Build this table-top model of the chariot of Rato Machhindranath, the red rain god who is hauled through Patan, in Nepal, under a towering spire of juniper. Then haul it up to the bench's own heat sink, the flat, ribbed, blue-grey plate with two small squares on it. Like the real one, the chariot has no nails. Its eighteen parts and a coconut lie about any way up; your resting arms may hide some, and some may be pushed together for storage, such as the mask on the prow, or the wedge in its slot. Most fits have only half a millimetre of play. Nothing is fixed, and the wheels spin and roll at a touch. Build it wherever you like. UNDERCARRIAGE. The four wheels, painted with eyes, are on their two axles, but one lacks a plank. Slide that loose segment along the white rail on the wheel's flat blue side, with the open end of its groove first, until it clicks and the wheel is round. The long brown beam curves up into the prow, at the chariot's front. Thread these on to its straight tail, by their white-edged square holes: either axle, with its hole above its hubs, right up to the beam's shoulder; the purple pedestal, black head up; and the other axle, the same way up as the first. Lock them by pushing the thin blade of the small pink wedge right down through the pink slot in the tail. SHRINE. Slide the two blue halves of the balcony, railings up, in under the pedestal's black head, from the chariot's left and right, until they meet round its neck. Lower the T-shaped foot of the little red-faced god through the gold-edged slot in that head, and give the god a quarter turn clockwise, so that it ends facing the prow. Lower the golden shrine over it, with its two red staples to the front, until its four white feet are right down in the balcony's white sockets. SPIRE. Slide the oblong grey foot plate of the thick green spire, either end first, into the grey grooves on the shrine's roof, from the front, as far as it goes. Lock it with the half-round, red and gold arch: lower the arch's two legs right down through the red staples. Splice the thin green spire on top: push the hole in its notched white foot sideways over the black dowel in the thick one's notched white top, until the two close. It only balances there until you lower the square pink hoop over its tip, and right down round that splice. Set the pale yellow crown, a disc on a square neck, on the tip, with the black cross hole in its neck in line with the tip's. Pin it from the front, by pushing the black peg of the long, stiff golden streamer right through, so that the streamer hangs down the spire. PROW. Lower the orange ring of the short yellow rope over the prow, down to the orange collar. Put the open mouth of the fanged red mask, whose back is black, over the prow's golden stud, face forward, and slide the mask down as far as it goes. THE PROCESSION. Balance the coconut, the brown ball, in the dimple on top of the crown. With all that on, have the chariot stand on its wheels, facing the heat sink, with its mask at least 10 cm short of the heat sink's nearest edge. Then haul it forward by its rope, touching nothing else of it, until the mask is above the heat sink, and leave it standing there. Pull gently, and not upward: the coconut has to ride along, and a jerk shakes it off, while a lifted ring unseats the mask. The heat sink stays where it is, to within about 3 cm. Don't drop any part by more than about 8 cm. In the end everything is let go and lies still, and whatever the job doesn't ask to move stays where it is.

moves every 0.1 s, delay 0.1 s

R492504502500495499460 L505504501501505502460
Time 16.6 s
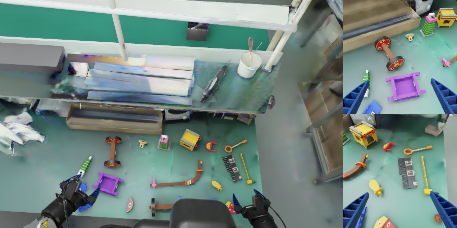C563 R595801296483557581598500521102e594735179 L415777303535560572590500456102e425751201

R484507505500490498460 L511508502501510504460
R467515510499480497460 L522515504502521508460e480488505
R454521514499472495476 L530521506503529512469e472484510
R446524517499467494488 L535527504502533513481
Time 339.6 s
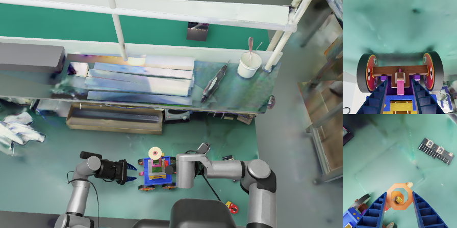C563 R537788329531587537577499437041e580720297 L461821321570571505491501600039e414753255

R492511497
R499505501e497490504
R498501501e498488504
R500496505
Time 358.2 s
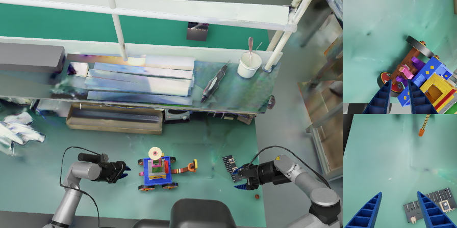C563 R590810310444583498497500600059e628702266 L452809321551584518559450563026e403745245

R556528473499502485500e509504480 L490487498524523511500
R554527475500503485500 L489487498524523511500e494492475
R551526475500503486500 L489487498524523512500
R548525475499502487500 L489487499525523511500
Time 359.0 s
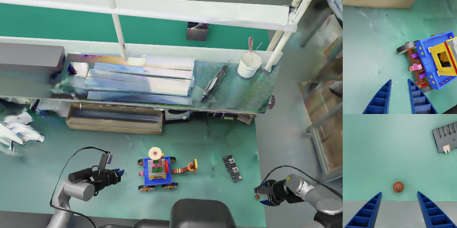C563 R626828296474597501502500600059e632703258 L444798320545577545589466471026e399737225

Re502504495 L490488498522521510500
R499500498 L491488498521520509500
L492492499515513507500
L494495499510508504500
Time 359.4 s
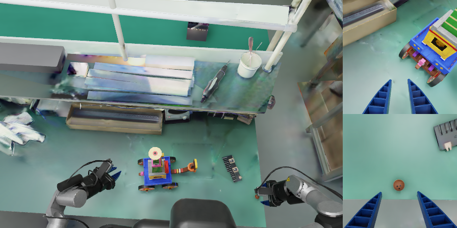C563 R626828295475597501502499600059e633704257 L441793319549569554578494438026e400734218

L498497500505504502500
L498499501
hold
hold
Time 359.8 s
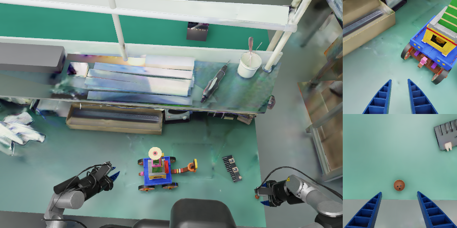C563 R626828295475597501502499600059e633704257 L440792319549567555575500434026e401735216

R499505500500500500491
R498509500500500500491
R497515501500500500494
R497518502
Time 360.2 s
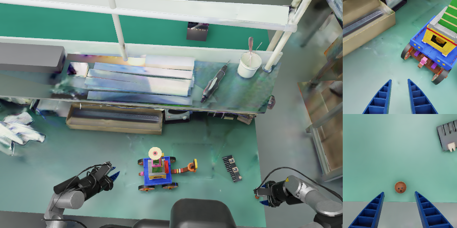C563 R625830295475597501502500600051e632706258 L440792319549567555575500434026e401735216

R496518501
R496517501
R497513501
R498509501
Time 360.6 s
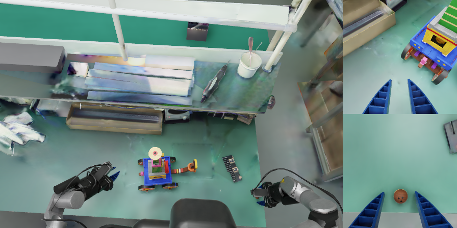C563 R624837295474597501502500600050e631711259 L440792319549567556575500434026e401734216

R500504501
R501501502
R501500502
hold
